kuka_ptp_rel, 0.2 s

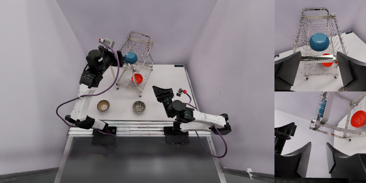R joints 79 43 51 -3 66 65, 184 -99 399, 97 23 4, 12 -34 -93, 35. L joints -25 81 114 -37 -2 -1, 358 142 515, 91 -40 -7, -40 -92 1, 85. Camera -191 9 982, 52 1 -86, 0 -100 -2

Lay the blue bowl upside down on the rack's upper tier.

R: GRIP(35.7)
L: PTP_REL {A1 0.06, A2 0.16, A3 0.35, A4 -0.35, A5 0.09, A6 0.02}
L: GRIP(85.3)
